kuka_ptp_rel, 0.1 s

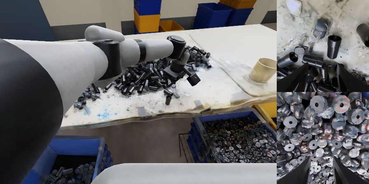R joints -47 78 -102 -83 -59 -16 -9, 197 -442 331, 0 0 -100, 56 83 0, 33. L joints -68 -5 -70 -57 -24 8 -77, 567 -100 534, 9 7 -99, -69 72 -1, 44. Torso joints 520. Base. Camera 65 58 972, 71 0 -71, 0 -100 0

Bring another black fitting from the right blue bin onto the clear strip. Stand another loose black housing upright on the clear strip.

R: PTP_REL {A1 0.80, A2 -0.66, A3 0.24, A4 0.69, A5 0.06, A6 0.19, A7 0.26}
R: GRIP(33.4)
L: PTP_REL {A1 0.49, A2 -0.53, A3 0.00, A4 0.75, A5 -0.50, A6 -0.10, A7 0.00}
L: GRIP(45.6)
